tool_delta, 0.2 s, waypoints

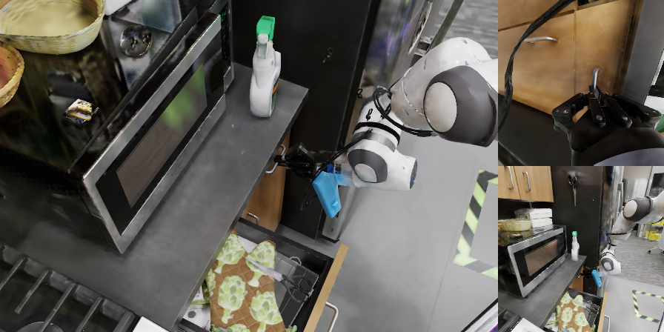R 80 1058 719, -83 41 38, -36 -91 18, 11. Camera 964, 0 83 55, 100 0 0

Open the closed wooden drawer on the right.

R502484460500500500489
